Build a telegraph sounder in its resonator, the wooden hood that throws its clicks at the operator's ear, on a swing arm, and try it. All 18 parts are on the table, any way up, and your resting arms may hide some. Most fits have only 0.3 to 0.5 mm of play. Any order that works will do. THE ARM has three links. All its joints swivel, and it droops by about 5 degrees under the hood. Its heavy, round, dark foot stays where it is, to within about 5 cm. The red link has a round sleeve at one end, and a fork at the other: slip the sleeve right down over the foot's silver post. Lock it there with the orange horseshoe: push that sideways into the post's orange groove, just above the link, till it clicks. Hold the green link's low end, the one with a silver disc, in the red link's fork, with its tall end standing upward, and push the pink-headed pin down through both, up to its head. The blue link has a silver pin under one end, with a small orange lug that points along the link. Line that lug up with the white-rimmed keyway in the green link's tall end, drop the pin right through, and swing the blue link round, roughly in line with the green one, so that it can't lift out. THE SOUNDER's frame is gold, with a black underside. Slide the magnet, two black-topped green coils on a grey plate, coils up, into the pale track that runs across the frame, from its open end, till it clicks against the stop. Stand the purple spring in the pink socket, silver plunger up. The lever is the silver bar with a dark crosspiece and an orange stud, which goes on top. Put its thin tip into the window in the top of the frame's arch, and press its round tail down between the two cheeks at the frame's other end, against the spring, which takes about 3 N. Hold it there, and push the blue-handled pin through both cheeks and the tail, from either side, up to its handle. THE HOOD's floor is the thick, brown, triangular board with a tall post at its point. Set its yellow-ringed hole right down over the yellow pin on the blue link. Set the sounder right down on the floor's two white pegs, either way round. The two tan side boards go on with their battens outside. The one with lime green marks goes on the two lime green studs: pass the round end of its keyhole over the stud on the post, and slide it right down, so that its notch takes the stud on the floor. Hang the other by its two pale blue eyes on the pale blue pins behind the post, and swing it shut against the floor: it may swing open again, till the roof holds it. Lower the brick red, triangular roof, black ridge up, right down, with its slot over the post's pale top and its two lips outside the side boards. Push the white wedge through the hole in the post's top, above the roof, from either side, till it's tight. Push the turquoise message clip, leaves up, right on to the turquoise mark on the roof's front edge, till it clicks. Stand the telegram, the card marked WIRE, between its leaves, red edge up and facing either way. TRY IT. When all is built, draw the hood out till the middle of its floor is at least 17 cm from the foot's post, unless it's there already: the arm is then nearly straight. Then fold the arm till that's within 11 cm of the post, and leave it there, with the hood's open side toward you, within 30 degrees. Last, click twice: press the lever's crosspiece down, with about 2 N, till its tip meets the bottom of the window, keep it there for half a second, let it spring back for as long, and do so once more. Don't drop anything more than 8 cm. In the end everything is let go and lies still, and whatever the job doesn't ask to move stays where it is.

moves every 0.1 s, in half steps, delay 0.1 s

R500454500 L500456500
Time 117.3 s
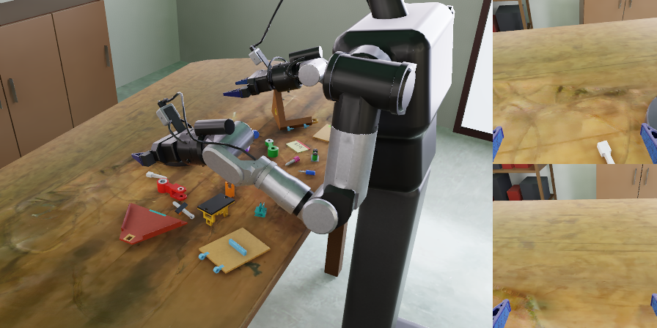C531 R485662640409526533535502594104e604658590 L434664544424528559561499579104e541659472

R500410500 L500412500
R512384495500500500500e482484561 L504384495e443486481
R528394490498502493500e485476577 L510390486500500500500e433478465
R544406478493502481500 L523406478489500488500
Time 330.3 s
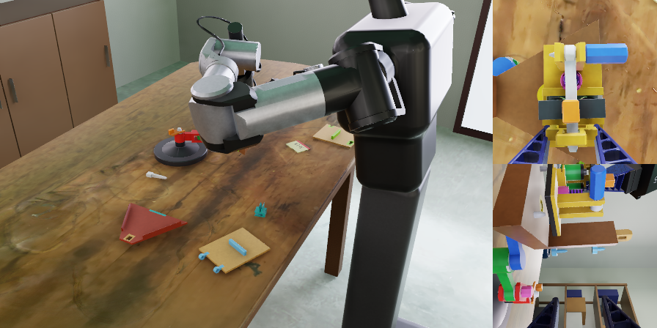C531 R501658599428498431506400497033e613635628 L496661567509586551596506472034e486604468

L500516500
L501512498
L501512498
L500514500
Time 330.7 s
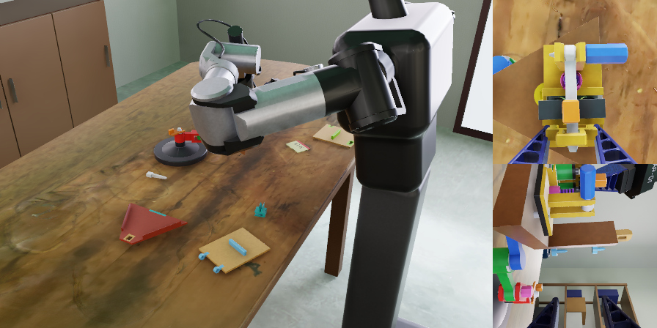C531 R501658599428498431506400497033e613635628 L496663567509586551596506472034e486605468

L500514500
L500506500
L501504498
L499504498
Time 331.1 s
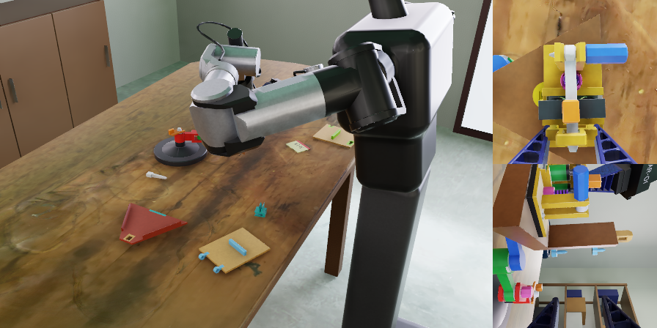C531 R501658599428498431506400497033e613635628 L496664567509586551596506472034e486606468

L499504498
L499504498
hold
L499502498500500500514
L501502498500500500513
L498502499500500500511
L500500500
hold
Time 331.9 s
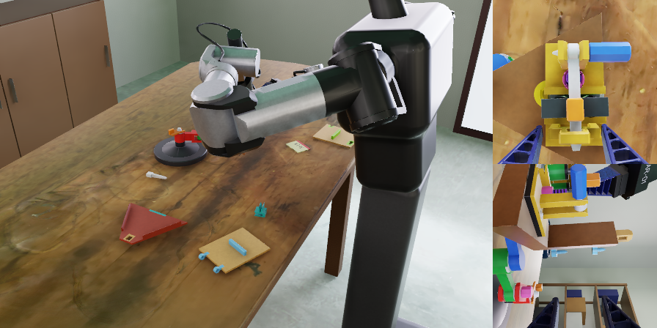C531 R501658599428498431506400497033e614634628 L496664567509586551596506472046e486605468

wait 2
R519492506515492500500 L499484489
R540486512527484500500 L497468480
R547480516534480500500 L483462472
R546478514531480501500 L472464469
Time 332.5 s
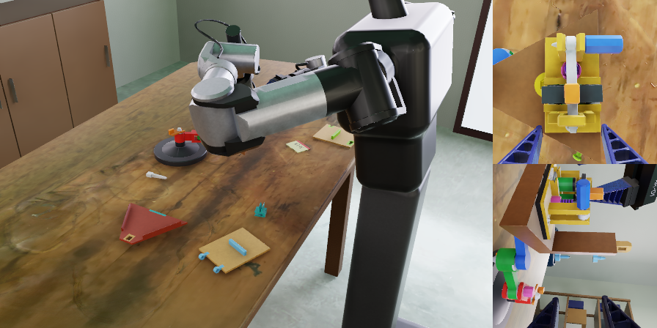C531 R508657601435510425506402481033e616627632 L495660563510585551596505472046e486603464

R542480513529482500500 L452480465
R540486512527482500500 L439494465
R529488509520486502500 L447500474
R532490512522486502500 L474500488
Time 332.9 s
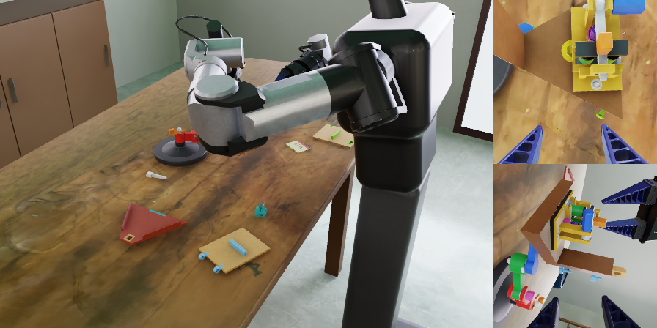C531 R516654603444524421509407465033e619617638 L485657556509586551596506472046e487600459

R544492513529482500500 L494500498
R549492517533480501500
R550492515533478501500
R550494515531480501500
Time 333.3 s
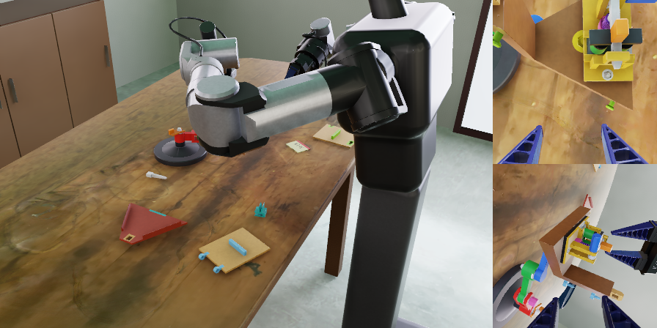C531 R526653606455542421516417447033e621607640 L484657556509586551596506472046e487600458

R548496514531480501500
R552500515532478499500
R552500515531478501500
R551502517531478501496
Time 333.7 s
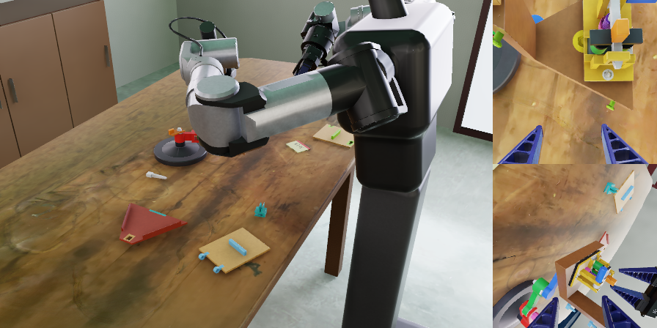C531 R537652610467559427526431432033e624596642 L484657556509586551596506472046e487600458

R552504515532478499500
R550506515529478500500
R550512515529478500500
R549518517532478499500
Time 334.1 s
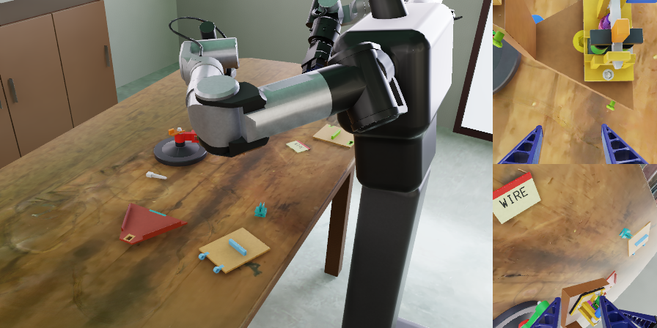C531 R547654613478574437537447424030e626585641 L484657556509586551596506472046e487600458

R548520514531478501500
R544526513529476500500e505450489
R545530511528476498500e499454489
R538532511527476500500
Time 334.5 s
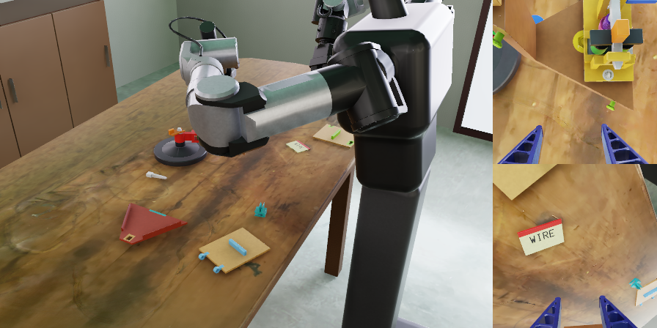C531 R557659616487587452551464422030e627574639 L484657556509586551596506472046e487600458

R538538511528476498500
R535542508527476500500
R531542507527476500500e493478494
R532544505528476498500
